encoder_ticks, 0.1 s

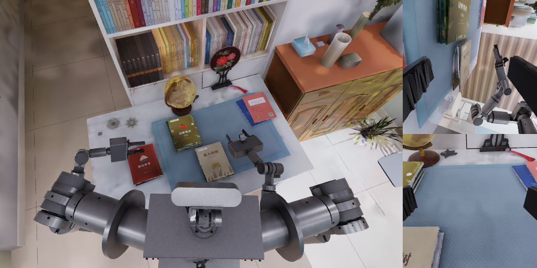R joints 94 -105 -80 -113 1 55 -24, 486 -190 170, 84 32 -44, 34 -94 -2, 95. L joints 90 68 -99 -113 -75 71 -44, 397 333 158, 30 -91 -29, 20 -24 95, 67. Camera -146 24 1358, 47 -1 -88, 1 -100 2
3123,858,1138,760,2055,2675,1770,95,3067,2823,919,765,1200,2857,1553,67

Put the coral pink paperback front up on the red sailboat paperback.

3161,895,1236,783,2165,2693,1861,96,3067,2823,919,765,1200,2857,1553,66
